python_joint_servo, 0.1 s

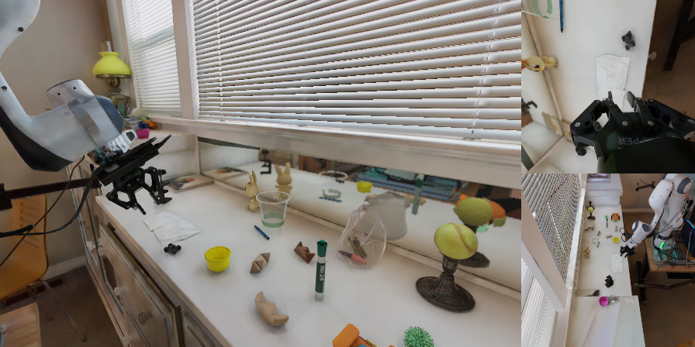R joints 23 -2 8 -152 -58 167 -4, 403 271 90, 41 4 -91, -91 -2 -41, 40. Camera 200 -439 366, 63 73 -27, 75 -66 -2
arm.servo_j([0.402, -0.027, 0.139, -2.649, -1.014, 2.913, -0.076])
arm.gripper.move(0.040)

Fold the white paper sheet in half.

arm.servo_j([0.568, -0.238, 0.063, -2.676, -0.357, 2.667, -0.679])
